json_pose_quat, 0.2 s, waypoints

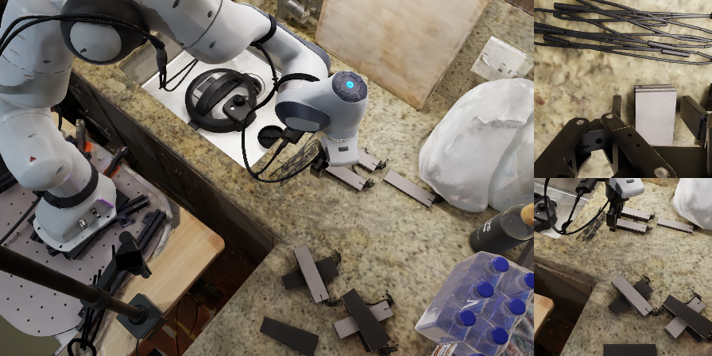R 467 416 162, -1 0 -100, 0 100 0, 55. Camera 627 -63 1157, -24 33 -91, 81 59 0
{"arm": {"position": [0.467, 0.416, 0.162], "rotation": [0.005, -0.001, -1.000, 0.001], "gripper": 0.055}}

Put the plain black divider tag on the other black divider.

{"arm": {"position": [0.471, 0.413, 0.193], "rotation": [0.002, -0.001, -1.000, -0.001], "gripper": 0.054}}
